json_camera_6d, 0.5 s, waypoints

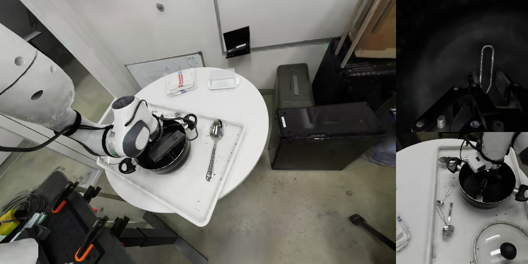R -126 96 703, 26 54 80, -73 65 -21, 30. Camera 604, -26 -54 -80
{"arm": {"position": [-0.126, 0.096, 0.703], "rotation": [0.630, 0.533, -0.566, -0.733, 0.649, -0.205], "gripper": 0.030}}

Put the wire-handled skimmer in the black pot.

{"arm": {"position": [-0.162, 0.011, 0.610], "rotation": [0.724, 0.441, -0.530, -0.641, 0.714, -0.283], "gripper": 0.030}}
